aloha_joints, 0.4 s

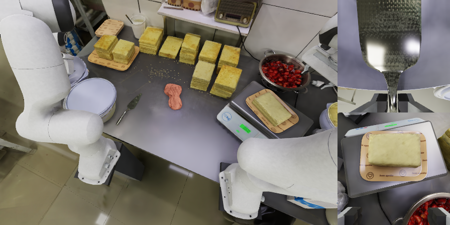R joints -11 -4 -17 -132 2 121 -113, 419 -558 282, -9 11 -99, 78 62 0, 73. L joints 6 33 33 -114 16 101 79, 311 697 154, -79 4 -62, -5 -100 -1, 11. Camera -124 -42 802, 46 10 -88, 19 -98 -2
[0.110, 0.569, 0.572, -1.983, 0.287, 1.762, 1.386, 0.14, -0.195, -0.069, -0.299, -2.311, 0.042, 2.115, -1.975, 0.94]

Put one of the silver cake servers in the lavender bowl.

[0.131, 0.705, 0.550, -1.874, 0.277, 1.694, 1.391, 0.00, -0.195, -0.069, -0.299, -2.311, 0.042, 2.115, -1.975, 0.98]
